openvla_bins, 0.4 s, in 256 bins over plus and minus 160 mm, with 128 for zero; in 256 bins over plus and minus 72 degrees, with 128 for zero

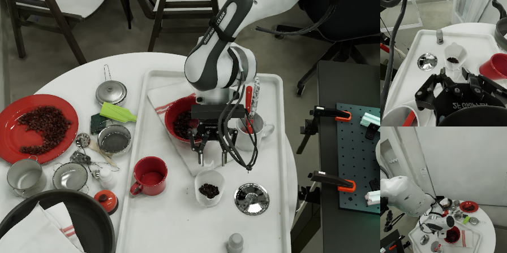R 61 98 1178, 1 98 22, -100 1 0, 50. Camera 1132, 0 -54 -84

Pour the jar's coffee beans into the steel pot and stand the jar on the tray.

128 128 128 128 128 128 151
